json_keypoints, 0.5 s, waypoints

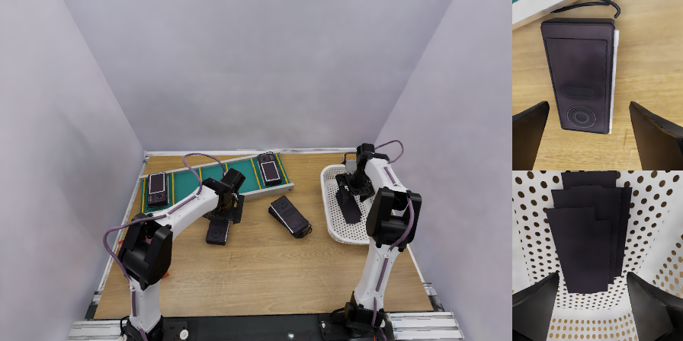R 421 -419 56, 17 -2 -98, 7 -100 3, 72. L 361 103 70, 34 8 -94, -17 -98 -14, 86. Camera -66 -8 887, 62 -3 -78, -5 -100 -1
{"right": {"points": [400.8, -416.5, 174.1, 418.2, -372.8, 54.4, 424.6, -464.8, 57.3]}, "left": {"points": [320.1, 93.3, 182.9, 351.7, 51.3, 62.8, 369.4, 154.6, 78.0]}}

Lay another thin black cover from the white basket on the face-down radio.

{"right": {"points": [397.6, -412.9, 173.6, 411.3, -365.2, 55.1, 418.9, -456.8, 54.7]}, "left": {"points": [320.1, 93.3, 183.0, 351.8, 51.3, 62.8, 369.6, 154.9, 78.2]}}
